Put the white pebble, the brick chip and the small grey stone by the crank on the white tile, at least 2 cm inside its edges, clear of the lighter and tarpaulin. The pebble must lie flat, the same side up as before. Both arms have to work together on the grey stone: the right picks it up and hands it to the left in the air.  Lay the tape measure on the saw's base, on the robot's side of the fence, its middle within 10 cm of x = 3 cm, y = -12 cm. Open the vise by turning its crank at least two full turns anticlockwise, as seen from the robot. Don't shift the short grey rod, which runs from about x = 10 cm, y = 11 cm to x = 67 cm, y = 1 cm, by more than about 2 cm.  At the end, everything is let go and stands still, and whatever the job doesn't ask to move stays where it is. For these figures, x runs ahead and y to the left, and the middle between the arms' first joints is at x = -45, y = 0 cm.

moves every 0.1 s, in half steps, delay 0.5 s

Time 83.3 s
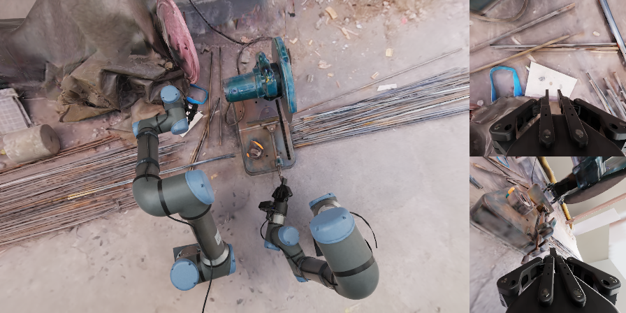C581 R558826275524524594549413509000 L432844357500600500466500406020

R505474491500500500510
R504486496
R500496498
hold
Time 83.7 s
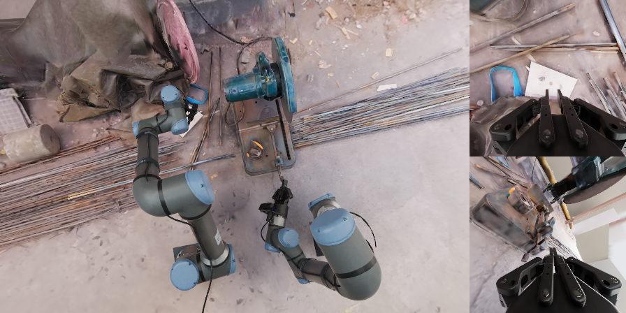C581 R558824273524524594549413509015 L432844357500600500466500406020

hold
hold
hold
hold
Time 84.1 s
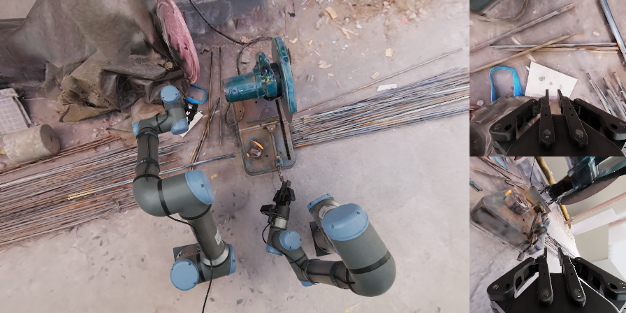C581 R559821272524524594549413509025 L432844357500600500466500406020

hold
hold
hold
hold
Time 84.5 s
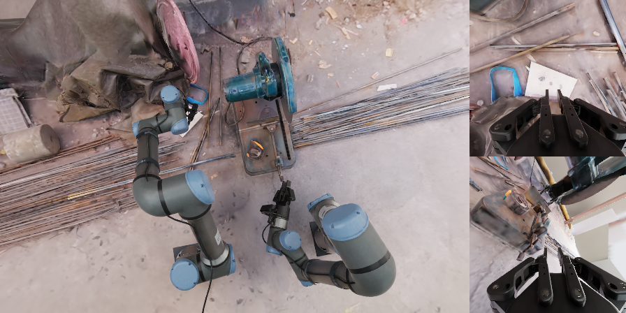C581 R559821272524524594549413509025 L432844357500600500466500406020

hold
hold
hold
hold
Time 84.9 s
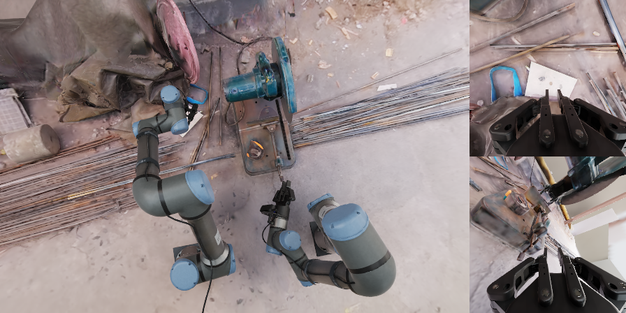C581 R559821272524524594549413509025 L432844357500600500466500406020

done
